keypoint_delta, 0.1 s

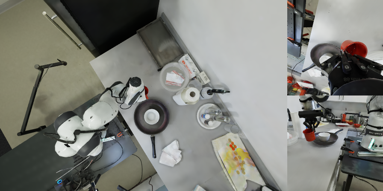R -14 1261 90, 7 98 -17, 47 12 87, 5. Camera 1433, 1 100 7, 100 -1 0

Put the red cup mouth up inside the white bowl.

R505495452508501509503499501
